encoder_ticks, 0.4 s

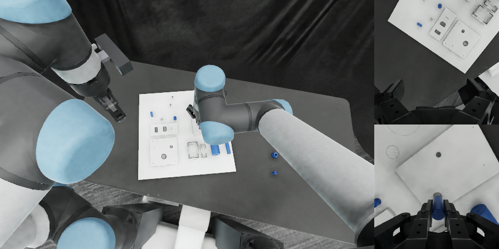R joints -163 -75 119 -133 -90 36, 432 20 76, -1 0 -100, -34 -94 0, 15. L joints -203 -116 115 -89 -89 17, 333 261 323, 0 2 -100, -64 -77 -2, 85. Camera 143 26 758, 37 7 -93, 18 -98 0
188,1193,3397,538,1025,2462,15,-262,723,3359,1039,1037,2239,85

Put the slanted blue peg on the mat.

166,1112,3376,635,1025,2440,0,-262,723,3359,1039,1037,2239,85
